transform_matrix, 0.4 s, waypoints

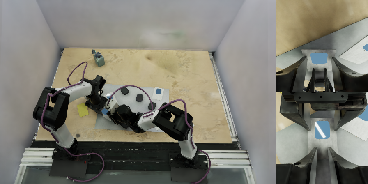R 227 131 22, 43 77 -46, 87 -49 0, 25. L 256 181 18, 1 -1 -100, 87 -49 1, 47. Camera -156 -34 966, 50 1 -86, 6 -100 2
right matrix: 0.227 0.873 0.432 0.227 0.402 -0.488 0.775 0.131 0.887 -0.002 -0.462 0.022; gripper: 0.025
left matrix: 0.495 0.869 0.008 0.256 0.869 -0.495 -0.008 0.181 -0.003 0.011 -1.000 0.018; gripper: 0.047

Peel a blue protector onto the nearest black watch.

right matrix: 0.259 0.875 0.408 0.219 0.470 -0.484 0.739 0.116 0.844 0.000 -0.536 -0.002; gripper: 0.024
left matrix: 0.495 0.869 0.009 0.256 0.869 -0.495 -0.008 0.181 -0.003 0.012 -1.000 0.016; gripper: 0.045
